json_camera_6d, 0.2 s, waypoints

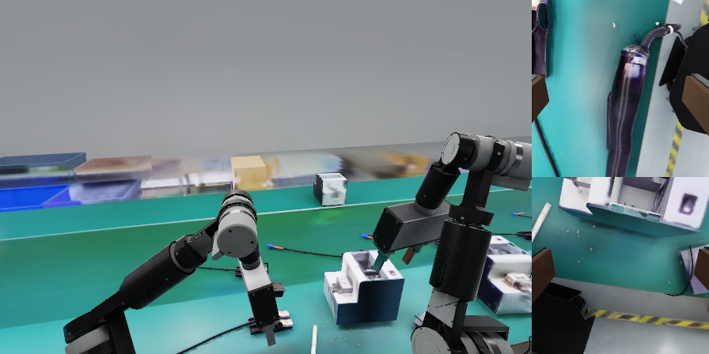R 289 194 576, -6 81 58, 95 -12 28, 74. L -1 317 550, 17 91 37, 28 32 -91, 74. Base. Camera 626, -2 -94 -34
{"right": {"position": [0.289, 0.194, 0.576], "rotation": [-0.296, -0.567, 0.769, 0.953, -0.122, 0.277], "gripper": 0.074}, "left": {"position": [-0.001, 0.317, 0.550], "rotation": [0.946, -0.253, 0.201, 0.277, 0.317, -0.907], "gripper": 0.074}, "base": [0.000, 0.000, 0.000]}

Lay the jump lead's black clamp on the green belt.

{"right": {"position": [0.289, 0.194, 0.576], "rotation": [-0.295, -0.567, 0.769, 0.953, -0.121, 0.276], "gripper": 0.074}, "left": {"position": [-0.001, 0.317, 0.550], "rotation": [0.947, -0.253, 0.201, 0.277, 0.317, -0.907], "gripper": 0.074}, "base": [0.010, 0.001, -0.002]}
